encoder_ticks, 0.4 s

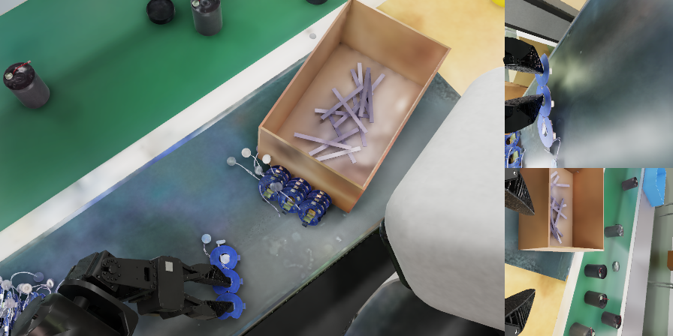R joints 33 -7 -60 -139 -2 43 78, 261 -446 222, 75 31 -58, 37 -93 -2, 92. L joints -47 62 -85 -100 -165 7 62, 233 150 32, -42 -54 -73, 85 -52 -10, 27. Camera 130 169 958, 26 -20 -95, -60 -80 0
2418,1969,1360,470,2021,2535,2941,92,1514,2758,1084,909,168,2125,2748,27

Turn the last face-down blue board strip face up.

2418,1969,1360,470,2021,2535,2941,92,1482,2834,1112,734,476,1732,2604,16
